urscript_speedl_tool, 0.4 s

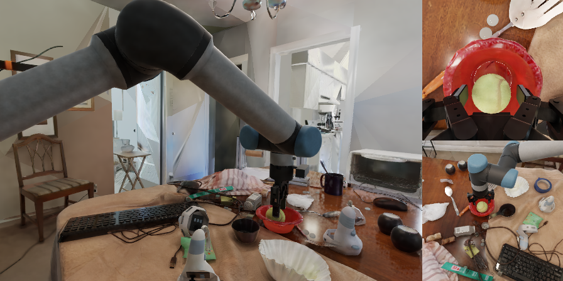R 234 291 673, -1 100 0, -55 -1 -84, 68. Camera 354, 0 9 100, 100 -2 0

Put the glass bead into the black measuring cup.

speedl(in_tool([0.167, 0.001, -0.129, 0.00, 0.00, 0.00]), a=5)
rq_move(50)
